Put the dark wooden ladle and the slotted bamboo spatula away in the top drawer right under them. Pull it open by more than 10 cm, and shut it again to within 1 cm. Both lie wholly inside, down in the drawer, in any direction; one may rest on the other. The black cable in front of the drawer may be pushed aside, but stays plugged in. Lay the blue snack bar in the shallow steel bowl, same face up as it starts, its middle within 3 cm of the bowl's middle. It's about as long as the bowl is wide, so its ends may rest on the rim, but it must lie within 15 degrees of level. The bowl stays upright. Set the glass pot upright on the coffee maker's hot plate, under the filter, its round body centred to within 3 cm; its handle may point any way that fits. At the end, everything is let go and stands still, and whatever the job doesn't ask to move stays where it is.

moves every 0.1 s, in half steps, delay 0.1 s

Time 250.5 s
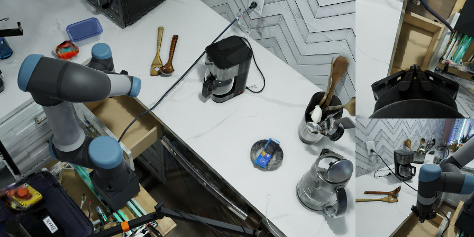C559 R429903525500600499459499409001

R593442579502424499514
R594450578502424499500
R593462576500424500513
R594468578500424500500
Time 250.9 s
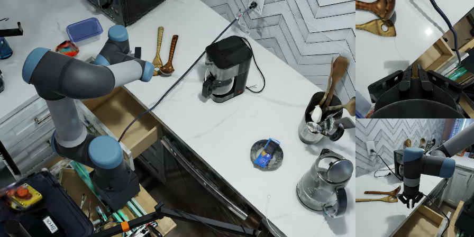C559 R445893539500600500507500400014

R593476579500424500511
R591480578500424500511
R591484578500424500520
R591486578500424500511
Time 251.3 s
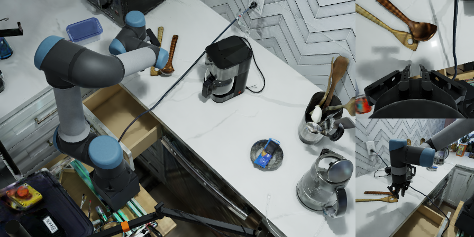C559 R461888553500600500553500415026

R591486578500424500522
R593486576500424500512
R588486573500428500519
R585488570500432500509
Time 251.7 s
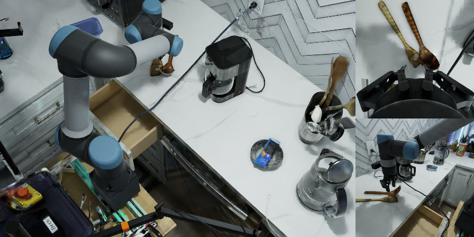C559 R477886567500600500586500449048

R569490557500444500514
R559492547500454500506
R540496530500470500508
R530498522500480500500
